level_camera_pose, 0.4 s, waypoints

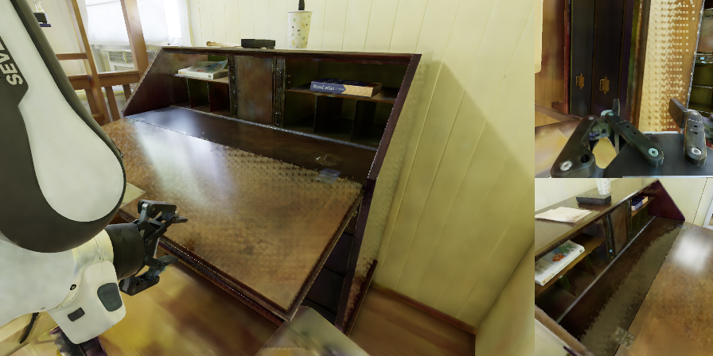R -165 327 369, 32 52 79, 22 -85 47, 71. Camera 285, 0 47 88, 100 -1 0
R459582342532552579522415547071

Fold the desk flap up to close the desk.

R462585346532553578521415549071
